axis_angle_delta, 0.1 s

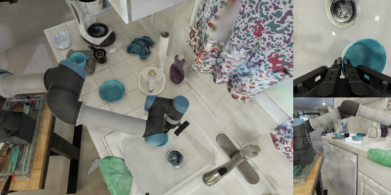R 838 -74 -88, -18 -15 -97, -74 -63 24, 4. Camera 703 -387 948, 4 46 -88, 100 -8 1

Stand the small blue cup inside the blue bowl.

position: 0.0 0.0 0.3; rotation: -0.41 -0.02 0.91 0.2; gripper: 0.0
